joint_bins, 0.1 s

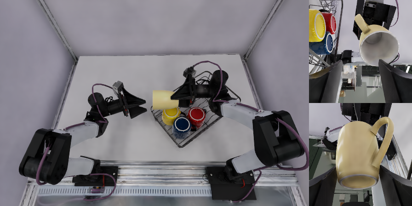R joints 17 89 44 42 -73 79, 253 -44 258, -1 100 0, 16 0 -99, 70. L joints -14 78 23 54 56 -90, 248 80 222, 35 -94 -1, 2 0 100, 62. Camera -113 13 858, 50 3 -86, 1 -100 -3

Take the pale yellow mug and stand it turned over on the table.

128 128 128 128 128 128 87 128 128 128 128 128 128 179
